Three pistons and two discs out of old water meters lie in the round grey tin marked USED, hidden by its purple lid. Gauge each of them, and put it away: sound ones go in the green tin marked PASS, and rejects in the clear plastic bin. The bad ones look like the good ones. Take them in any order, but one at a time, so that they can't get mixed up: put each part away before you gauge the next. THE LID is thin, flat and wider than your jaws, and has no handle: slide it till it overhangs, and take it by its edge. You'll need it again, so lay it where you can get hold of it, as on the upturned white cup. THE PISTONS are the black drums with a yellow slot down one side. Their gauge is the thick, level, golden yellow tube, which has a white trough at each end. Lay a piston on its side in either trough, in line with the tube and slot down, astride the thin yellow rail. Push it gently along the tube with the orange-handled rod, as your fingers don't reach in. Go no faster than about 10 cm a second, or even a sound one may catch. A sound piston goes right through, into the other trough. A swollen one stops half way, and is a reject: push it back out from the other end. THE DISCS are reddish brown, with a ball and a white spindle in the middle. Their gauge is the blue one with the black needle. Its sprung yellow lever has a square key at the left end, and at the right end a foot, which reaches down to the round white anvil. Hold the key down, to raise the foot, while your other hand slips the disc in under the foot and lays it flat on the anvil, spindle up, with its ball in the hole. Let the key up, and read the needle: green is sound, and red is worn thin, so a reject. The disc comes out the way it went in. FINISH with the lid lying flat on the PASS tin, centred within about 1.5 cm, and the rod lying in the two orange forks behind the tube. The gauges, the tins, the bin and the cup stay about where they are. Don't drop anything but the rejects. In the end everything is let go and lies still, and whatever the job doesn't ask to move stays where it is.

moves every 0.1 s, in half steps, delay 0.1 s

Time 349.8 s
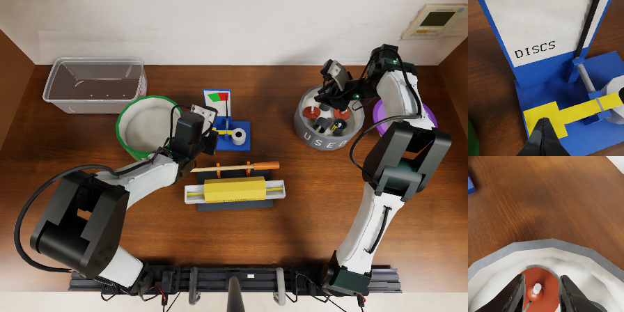C566 R564667374440571536552501586026 L479676349524565572594501467000

R506536494492500506500 L505512514
R506532496494500506500 L503514512504502496500
R504530496494502506500 L502514508
R502528494492502504500 L500514502
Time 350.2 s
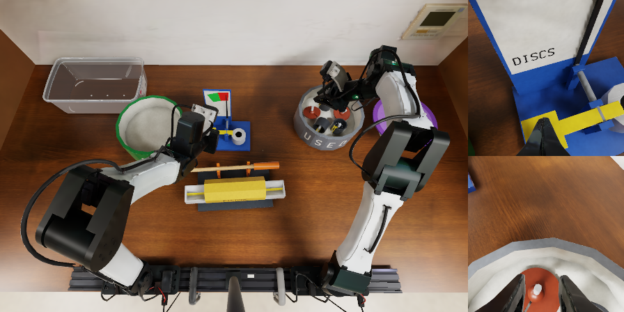C566 R563669374439571535551502586026 L479677351525563574594500467000

R504520494494502504500 L498514498
R504514494 L498512498
R504510494 L498512498
R502508494 L498512496
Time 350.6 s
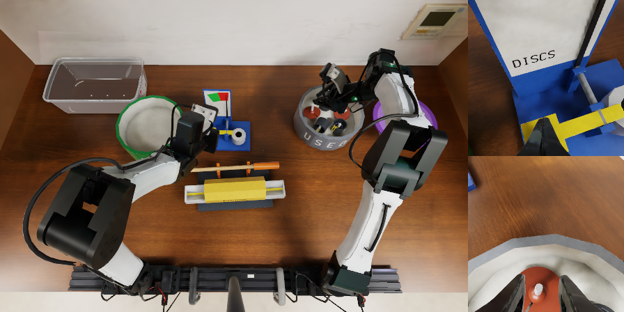C566 R564671374438571534551504586026 L479677351526562574594500467000

R500506496 L500510496
L500506496
hold
hold
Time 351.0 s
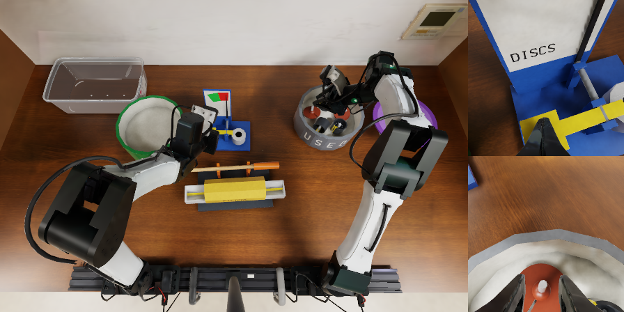C566 R564672373438571533551506586026 L479678351526563573594499466000

hold
R500496502
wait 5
R498514502496500500500
R496526502494498500500
R496530504494498502500
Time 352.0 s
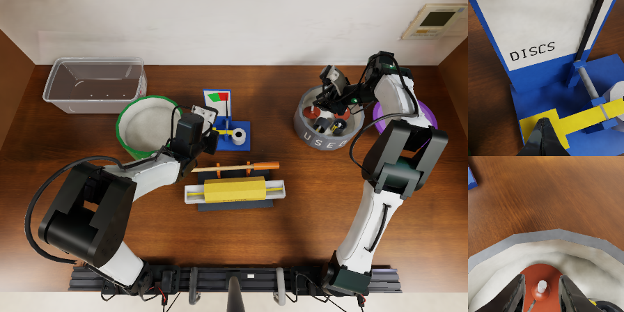C566 R564673373438571533551506586026 L479678350526563573594499466000

R496532504492498502500
R494522506
R494512508498498500500
R494508508
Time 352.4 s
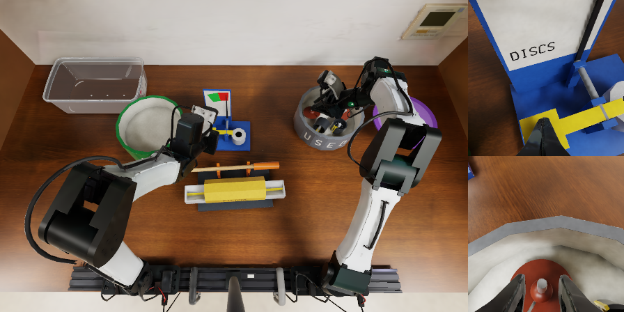C566 R564679373437572530551510585026 L479678350526563573594499466000

R494512506496498500500
R494514506
R494514506496498502500
R494510506
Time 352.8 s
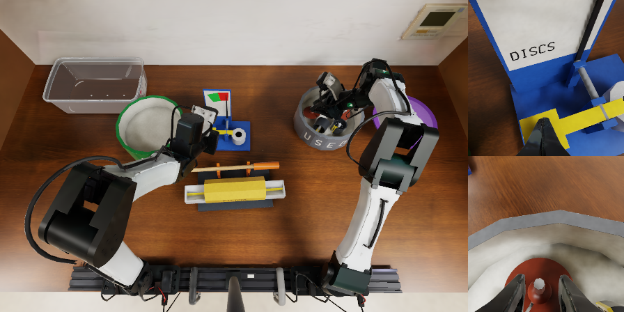C566 R564681373436572528551512585026 L479678350526563573594499466000

R494504506
R494498506
R494496506
R494496506
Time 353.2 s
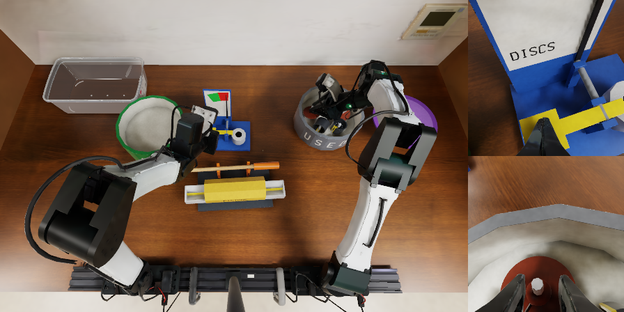C566 R564682373436572527551513585026 L479678351526563573594499466000

R494496506
R494496504
R494500502
R494500500
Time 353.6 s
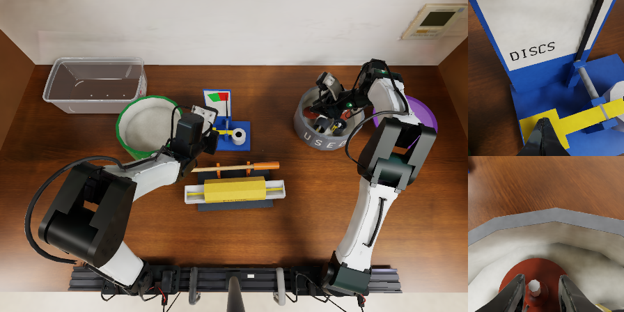C566 R564682373436572528551513585026 L479678351526563573594499466000

R494502500
R496500500
hold
hold
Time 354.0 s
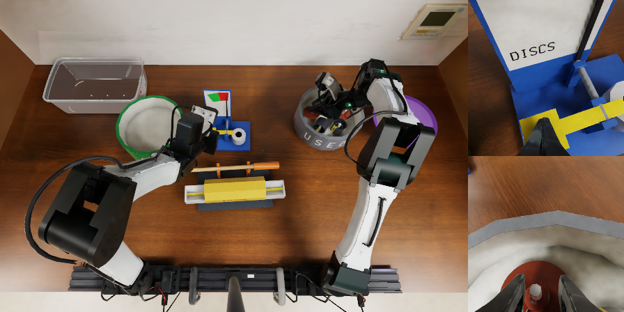C566 R563682373436572527551513585026 L479678351526563573594499466000

hold
R500500500500500500474
R500500500500500500474
R500500500500500500491
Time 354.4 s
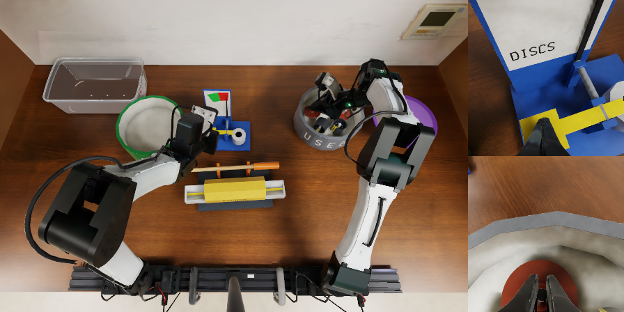C566 R563682373435571527551513585008 L479678351526563573594499466000

R502502500500500498493
R502496500500500498493
R502492500502500498493
R502472502506500496493
R502452500510500496493
R502432498512500495493
R502414494516500493493
R499396478514500493493
R496388458510502496493
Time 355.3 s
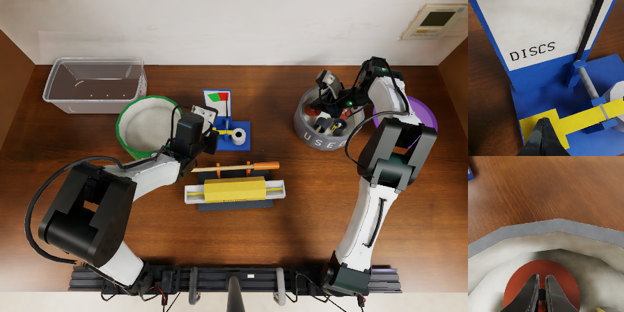C566 R563680373436571528551512585007 L479678351526563573594499466000

R487400443510498496493
R481416437508496496493
R465436434508490498493
R451450434508484502493
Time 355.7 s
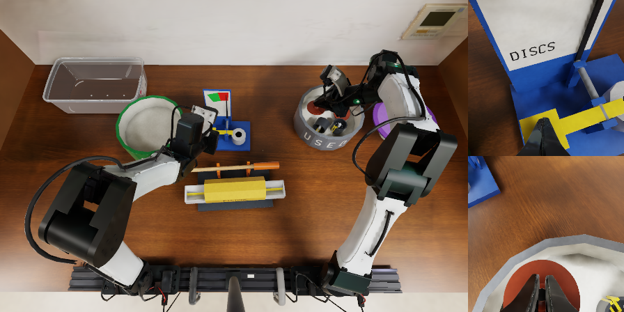C566 R561666366436571530550509586007 L479678351526563573594499466000

R433464435508480504493
R425470439508478506493
R421478448512476507493 L500502500
R422480456514476509493 L500506500498500500500
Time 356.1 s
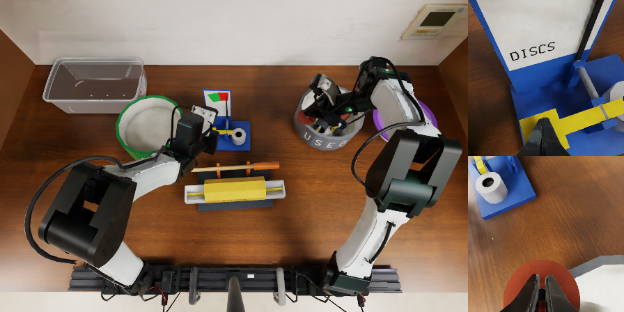C566 R552664357433570523543511590007 L479678351526563573594499466000

R422488462514476509493 L500516500496500502500
R420490466514476509493 L500528500492500504500
R418494470514476509493 L500540500490500504500
R419494472514478509493 L502546502488500505500
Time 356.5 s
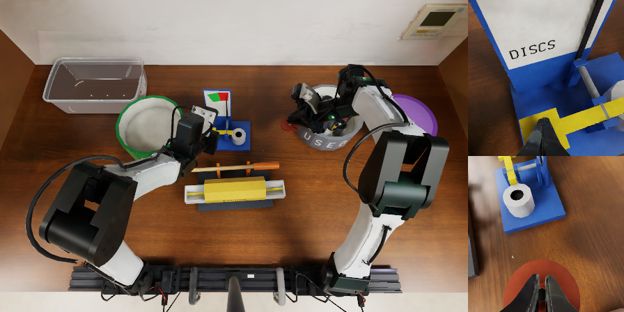C566 R539667352427566516530510595007 L479679350526563573594499466000

R421498478514478509493 L506544504490500504500
R421500482512478509493 L510544504490502504500
R421504490512476509493 L512540503490502504500
R426516491508478510493 L516536503492504504500
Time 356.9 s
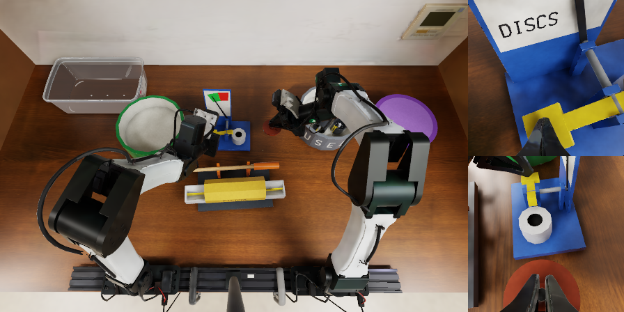C566 R524669350423562510516504599007 L479685350525567570594500466000

R448520496504484508493 L516528503492504502500
R458518500502488508493 L516522501494504502500
R466508506504490508493 L514516499
R464504508504492508493 L514514499
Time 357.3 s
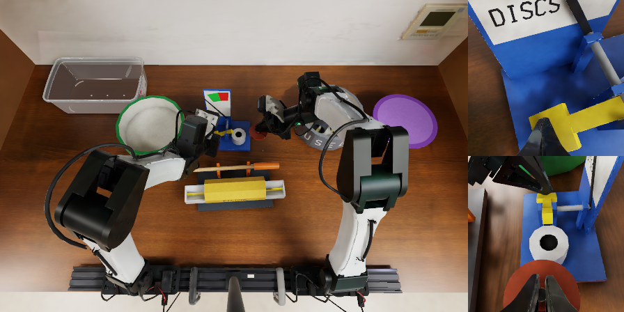C566 R514674348420560503507505600007 L479687351525569568594500466000

R466504506504492506493 L514514499
R476500503502494504493 L514514499
R484500507504496504493 L512512499
R488502509506498504493 L508506498
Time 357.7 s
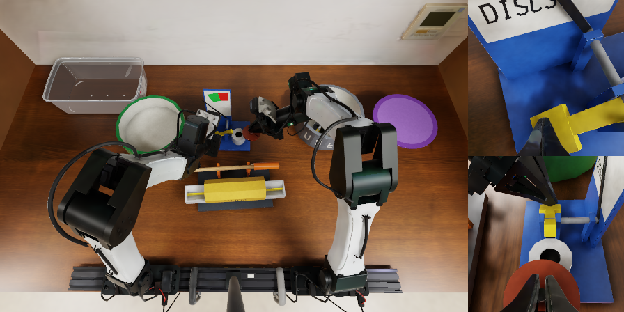C566 R510676348419559500503505600007 L480688351524569568594500466000

R488506509506498504493 L506502498
R486508505506498504493 L504500498
R486510503 L504500498
R490510498 L504500498
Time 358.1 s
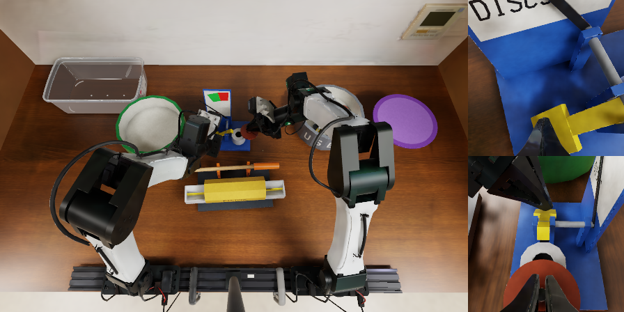C566 R508677350418558501502500600007 L480689351524570567594501466000

R494510494 L504500498
R498508494 L504500498
R498506494
R498506494
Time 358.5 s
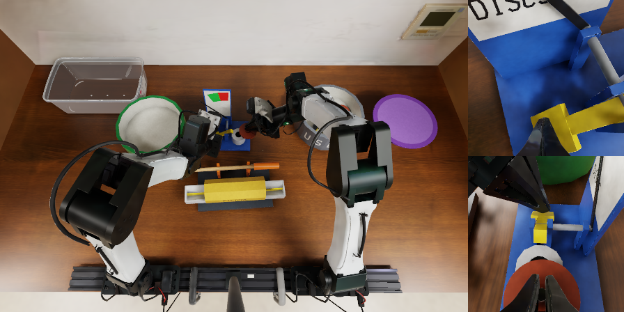C566 R507677351418558501501499600007 L481689351524570567594501466000

R498504494
R500504492
R500506492
R500504494
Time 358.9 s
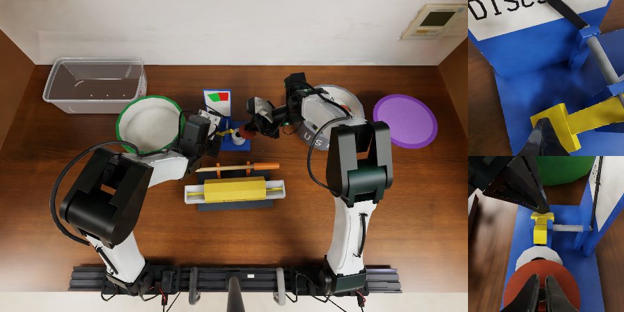C566 R507678351418557501501500600007 L481689351524570567594501466000

hold
hold
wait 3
R494502500502500490493
R486504499499502480493
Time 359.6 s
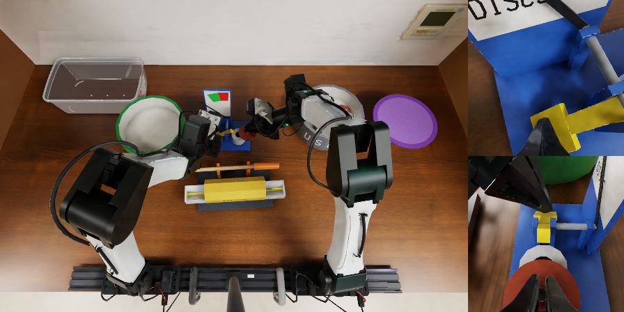C566 R507678350418557501501501600007 L481689351524570567594501466000

R476504501501502480493
R476500505501502486493
R486496511503504488493
R491498512505504488493
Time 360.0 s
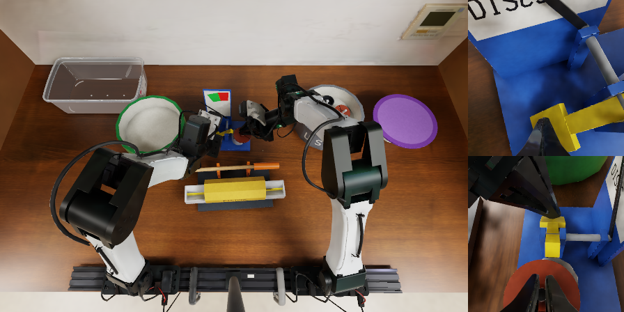C566 R502679348420560498500503600007 L481689351524570567594501465000

R491502514508504490493
R489504513508502490493
R494502508506502490493
R498506510504502492493
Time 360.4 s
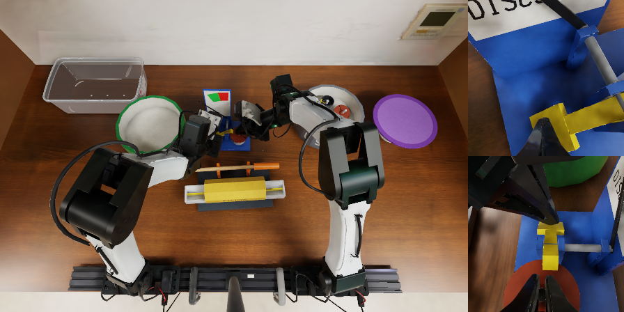C566 R500680349421561499500502600007 L481689351525570567594500465000

R500510510506502494493
R500510510506502494493
R502510506502502494493
R504512504500502494493
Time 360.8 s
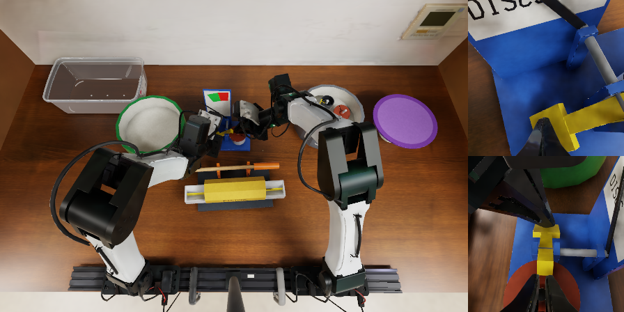C566 R499680350422562501500499600007 L481689351525570567594500465000

R506510504
R504510504
R504510504
R506510504
R504508504
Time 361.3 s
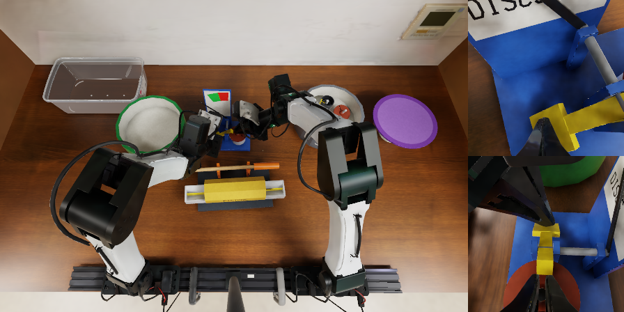C566 R499680350422563501501499600007 L481689351525570567594500465000

R504506504
R502502502
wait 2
R500500502500500500515
R500500502500500500515
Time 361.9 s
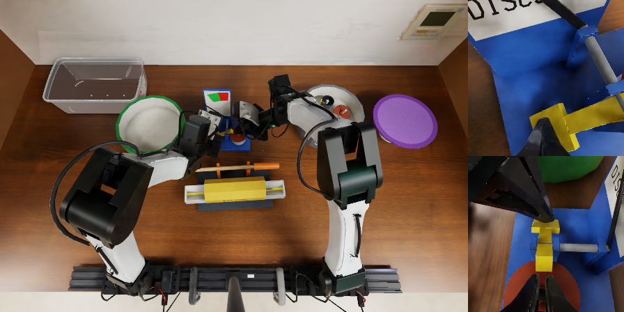C566 R499681350423564501501499600008 L481689351525570567594500465000

R500500502500500500512 L498498500
R500496502 L498496500
R498492502 L494486500504498498500
R498492502 L488476501506496498500
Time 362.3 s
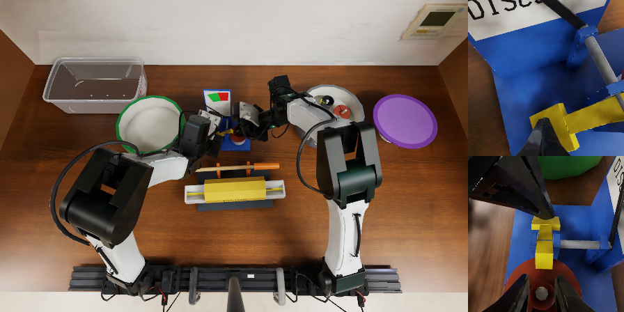C566 R499682350423564501501500600020 L481689351525570567594500465000

R498492502 L484466501508496498500
R498492504 L482456501510496496500
R498492504 L482460501508496498500
R498494502 L482462503508494498500
L480466501508494498500
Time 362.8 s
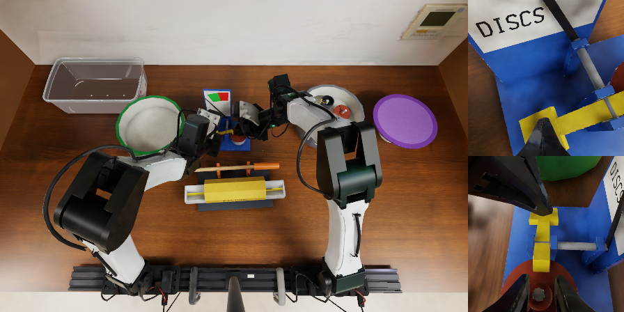C566 R499682350423564502501499600020 L481685351526568569594500465000

L478466501508494498500
L478470501508494500500
L478472501508494500500
L476472501508492500500
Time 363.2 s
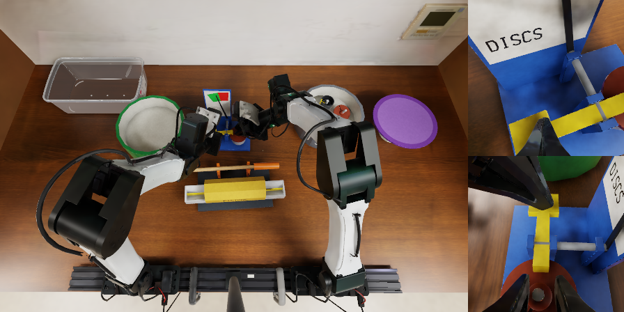C566 R499681350423564502501499600020 L482682351527566570593499464000

L476468501508492500500
L476466505508492500500
L476466507510492500500
L476472507508492500500
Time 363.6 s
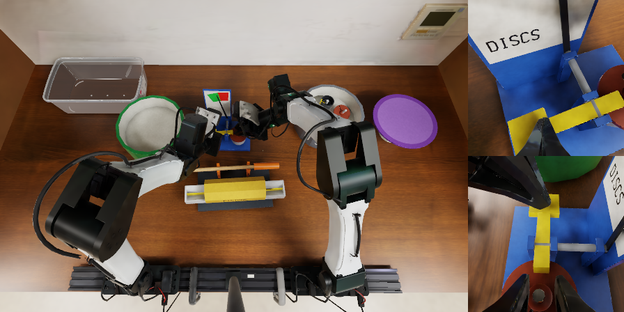C566 R499681350423564501501499600020 L482682350528566570593499464000

L474476507508490502500
L474476507508490502500
L474476507508490502500
L476478509508490502500
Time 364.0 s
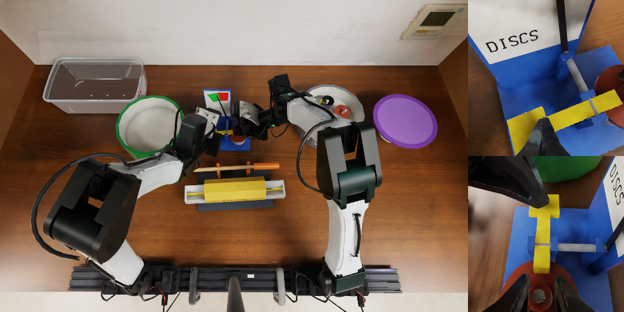C566 R499681350423564501501499600020 L482681349529565570593498463000

L480484509506492502500
L484494507502494502500
L486500505
L492500502
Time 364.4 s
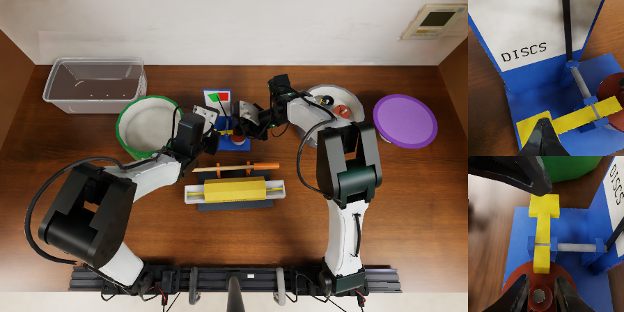C566 R499681350423564501501499600020 L481678350528563572594499465000

hold
hold
hold
hold
R502500500500500500479 L500514500496500502500
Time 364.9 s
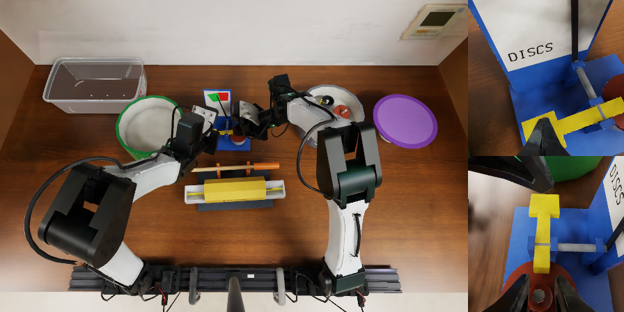C566 R499681350423564501501499600020 L480678350527563573594500466000

R502500500500500500479 L500530500492500502500
R502500500500500500493 L502540502490500504500
R502500500502500500493 L502552502488500505500
R502500502502500500493 L506560502486502505500
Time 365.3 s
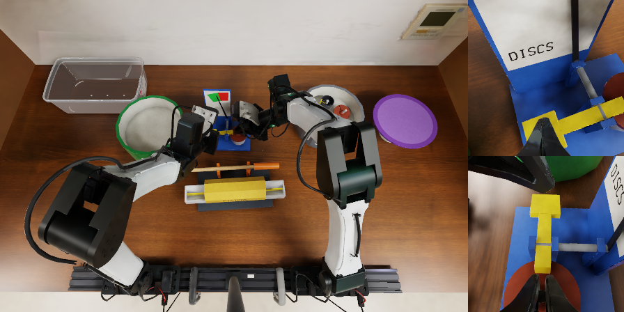C566 R499681350423564501501500600007 L480679350526564572594500466000

L510558504488502505500
L512542505492502502500
L516538507492504502500
L518540505490504502500
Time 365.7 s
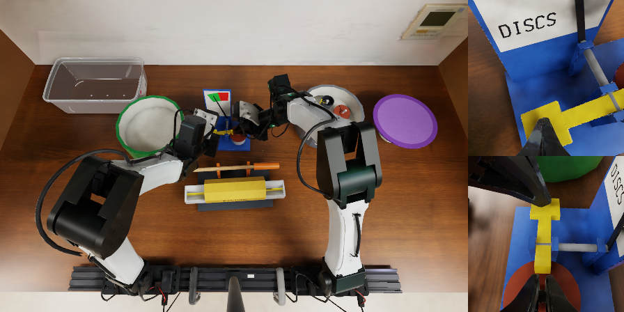C566 R499681350423564501501500600007 L479684350525567570594500466000

L518540505490504502500
R500498500 L516536501492504502500
L514534497492504502500
R500492500 L514534497492504502500
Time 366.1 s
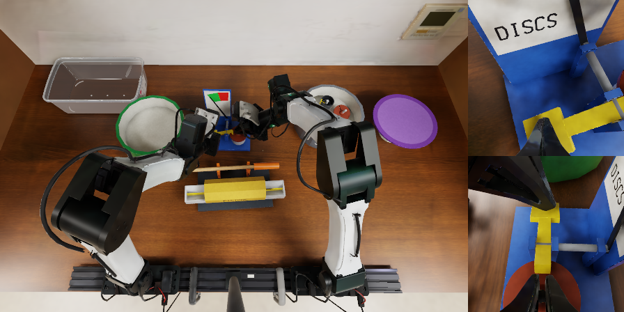C566 R499681350423564501501500600007 L480685351525567570594500466000

R500484500504500500493 L514534497492504502500
R500484500 L514534497492504502500
R500480500 L512528495492504502500
R500476500 L512518493496504502500
